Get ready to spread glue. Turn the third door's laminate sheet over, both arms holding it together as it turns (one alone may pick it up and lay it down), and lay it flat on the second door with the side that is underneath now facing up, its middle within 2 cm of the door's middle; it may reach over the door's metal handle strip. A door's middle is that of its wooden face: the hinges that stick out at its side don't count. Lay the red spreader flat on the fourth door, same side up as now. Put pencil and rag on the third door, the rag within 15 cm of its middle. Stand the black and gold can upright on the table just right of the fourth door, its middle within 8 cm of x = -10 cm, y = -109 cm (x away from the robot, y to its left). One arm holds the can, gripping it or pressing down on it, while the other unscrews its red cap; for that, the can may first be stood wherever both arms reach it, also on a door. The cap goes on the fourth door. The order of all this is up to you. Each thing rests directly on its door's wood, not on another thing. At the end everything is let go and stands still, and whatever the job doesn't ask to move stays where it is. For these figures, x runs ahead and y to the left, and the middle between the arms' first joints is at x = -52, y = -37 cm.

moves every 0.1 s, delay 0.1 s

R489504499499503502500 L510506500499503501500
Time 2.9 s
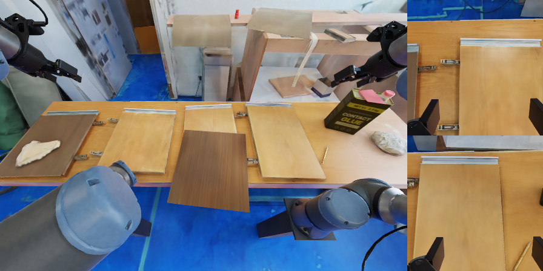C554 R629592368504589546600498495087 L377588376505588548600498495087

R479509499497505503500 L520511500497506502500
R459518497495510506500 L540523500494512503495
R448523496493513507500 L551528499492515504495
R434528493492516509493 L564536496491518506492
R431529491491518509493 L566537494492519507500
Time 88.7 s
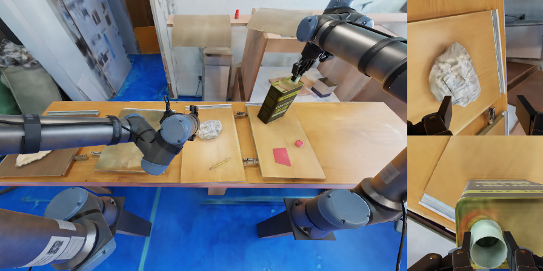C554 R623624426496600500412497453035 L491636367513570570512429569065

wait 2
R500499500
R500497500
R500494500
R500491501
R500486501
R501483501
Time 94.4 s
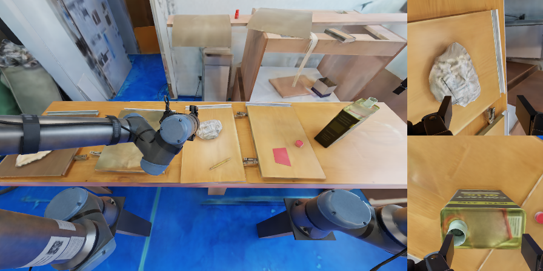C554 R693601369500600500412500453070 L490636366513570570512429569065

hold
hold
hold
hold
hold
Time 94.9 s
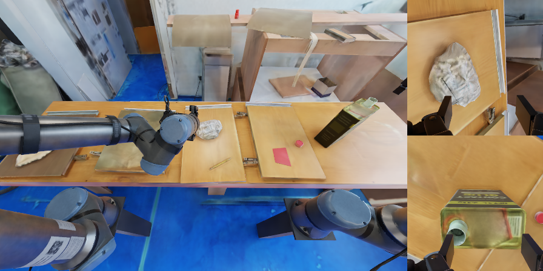C554 R694600369500600500412500453070 L490636366513570570512429569065

hold
hold
hold
hold
hold
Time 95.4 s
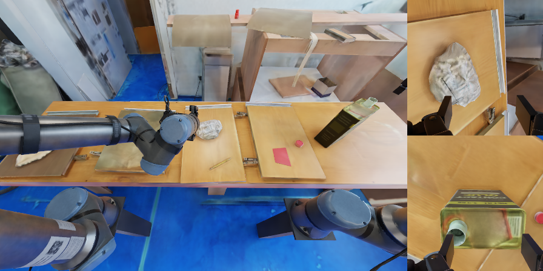C554 R693600369500600500412500453070 L490636366513570570512429569065

hold
hold
hold
hold
hold
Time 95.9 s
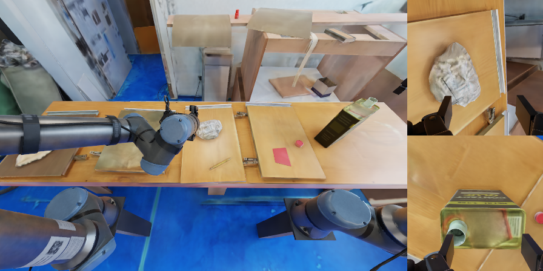C554 R693600369500600500412500453070 L490636366513570570512429569065

done
